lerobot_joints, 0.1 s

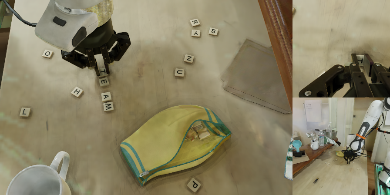R joints 1 6 -7 -156 2 163 66, 395 -51 14, 0 -1 -100, 97 25 0, 17. Camera 503 -414 564, -2 47 -88, 100 1 -2
{"j1.pos": 0.5, "j2.pos": 6.2, "j3.pos": -7.4, "j4.pos": -156.4, "j5.pos": 2.3, "j6.pos": 163.2, "j7.pos": 65.8, "grip.pos": 19}

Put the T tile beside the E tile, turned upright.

{"j1.pos": -0.6, "j2.pos": 6.6, "j3.pos": -7.7, "j4.pos": -155.4, "j5.pos": 3.1, "j6.pos": 162.2, "j7.pos": 65.7, "grip.pos": 0}
